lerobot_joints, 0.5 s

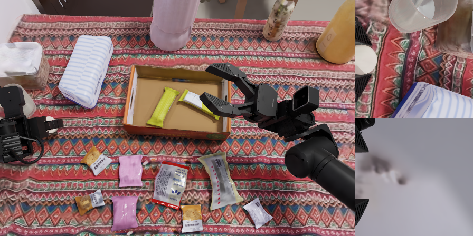R joints -45 -49 72 -82 -83 -40 55, 508 -69 299, 19 91 37, 98 -21 1, 70. L joints -23 60 -21 -97 103 52 49, 517 385 29, 47 7 -88, 17 -98 1, 42. Camera 151 5 877, 42 -1 -91, 0 -100 1
{"right_j1.pos": -45.2, "right_j2.pos": -49.1, "right_j3.pos": 72.1, "right_j4.pos": -81.9, "right_j5.pos": -82.6, "right_j6.pos": -40.2, "right_j7.pos": 55.2, "right_grip.pos": 65, "left_j1.pos": -22.7, "left_j2.pos": 60.4, "left_j3.pos": -21.4, "left_j4.pos": -97.4, "left_j5.pos": 103.1, "left_j6.pos": 52.2, "left_j7.pos": 48.8, "left_grip.pos": 39}

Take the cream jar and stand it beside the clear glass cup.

{"right_j1.pos": -45.2, "right_j2.pos": -49.1, "right_j3.pos": 72.1, "right_j4.pos": -81.9, "right_j5.pos": -82.6, "right_j6.pos": -40.2, "right_j7.pos": 55.2, "right_grip.pos": 65, "left_j1.pos": -21.9, "left_j2.pos": 60.1, "left_j3.pos": -21.5, "left_j4.pos": -97.9, "left_j5.pos": 103.0, "left_j6.pos": 51.4, "left_j7.pos": 49.8, "left_grip.pos": 65}
